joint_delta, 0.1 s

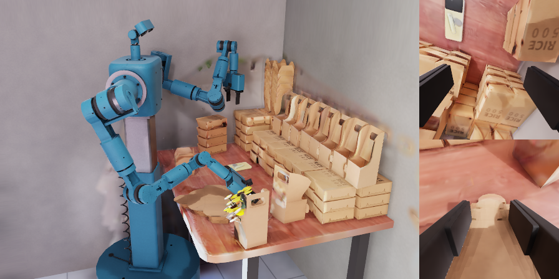R joints 114 -93 39 84 -18 -66 -131, 550 -169 36, 74 11 -67, 14 -99 -2, 40. L joints 13 106 54 100 84 -141 33, 422 400 335, 0 0 -100, -66 75 0, 72. Camera 512 -1778 896, -9 93 -34, 99 10 0

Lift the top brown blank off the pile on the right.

R497501499518503482492498
